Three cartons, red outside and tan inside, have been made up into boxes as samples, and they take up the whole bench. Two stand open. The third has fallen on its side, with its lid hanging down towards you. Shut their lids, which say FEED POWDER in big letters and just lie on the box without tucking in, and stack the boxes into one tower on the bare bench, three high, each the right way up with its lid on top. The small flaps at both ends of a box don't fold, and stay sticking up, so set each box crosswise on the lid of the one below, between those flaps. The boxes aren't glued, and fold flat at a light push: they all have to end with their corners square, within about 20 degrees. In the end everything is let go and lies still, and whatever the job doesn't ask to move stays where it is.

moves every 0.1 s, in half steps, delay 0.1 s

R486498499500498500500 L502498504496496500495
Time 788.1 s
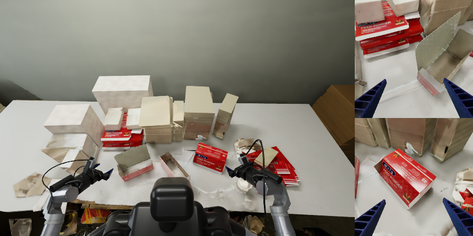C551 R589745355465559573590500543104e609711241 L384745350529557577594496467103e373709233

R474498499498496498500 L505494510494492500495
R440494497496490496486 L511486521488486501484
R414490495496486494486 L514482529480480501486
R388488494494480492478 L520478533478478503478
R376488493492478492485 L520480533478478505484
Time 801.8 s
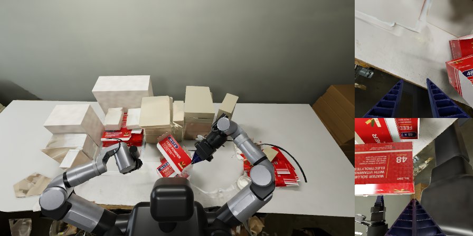C551 R518710337443574465559508420002e586661305 L435730337491597521591500541043e387659289

R494548502488496497499e494534536
R498530500e511530515
R496508500
hold
hold
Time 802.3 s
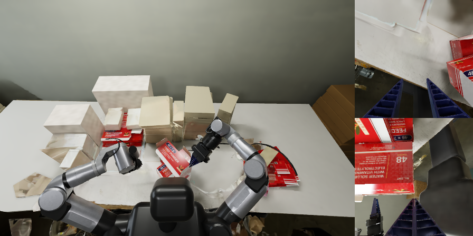C551 R517719337445572458562501421002e584666312 L434730337491597521591500541043e387660288

hold
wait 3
R500500500500500500533
R500500500500500500533
R500500500500500500524
R500500500500500500506
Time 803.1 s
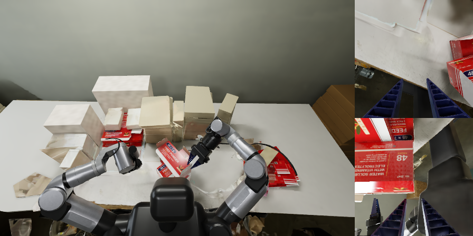C551 R516719337445572458562501421031e584666312 L434730337490597521591500541043e387660288

hold
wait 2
R506488504502500496500
R510474507507502490500
R523454515515504481500
R537442522519504475500
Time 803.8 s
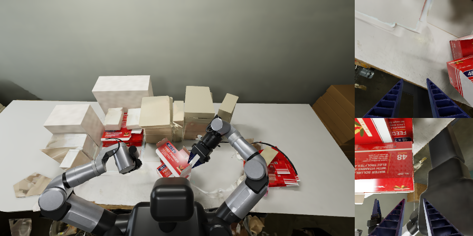C551 R518716338449577461561500421034e584664311 L434730337490597521591500541043e387660288

R560464530526508469506
R580496531528508462506
R585508525526508463507
R577508520524508467500
R553506515517506477500
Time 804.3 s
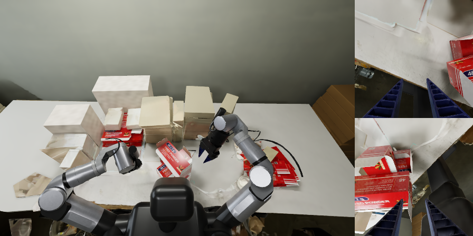C551 R536712345474595483555500417042e584657304 L434730337490597521591500541043e387660288

R532502508511502485500
R516502505504500492500
R504500500
hold
hold
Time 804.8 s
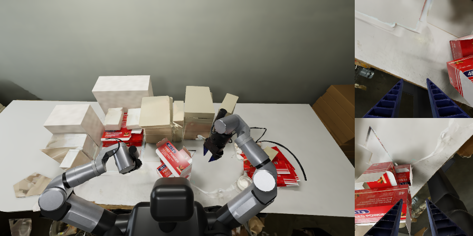C551 R542713347483598490554501416043e585656301 L434730337490597521591500541043e387660288

hold
hold
hold
hold
hold
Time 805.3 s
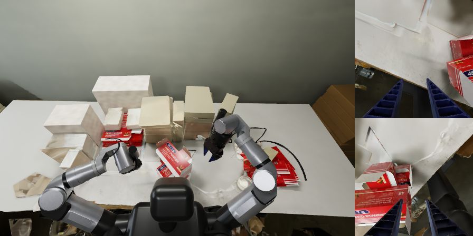C551 R542713347483598490554501416043e585656301 L434730337490597521591500541043e387660288

hold
hold
hold
hold
hold
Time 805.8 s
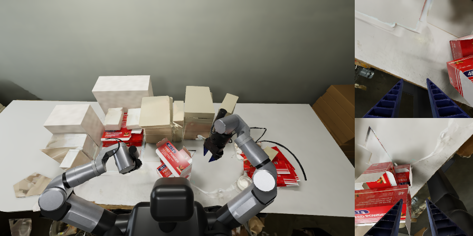C551 R542713347483598490554501416043e585656301 L434730337490597521591500541043e387660288

done
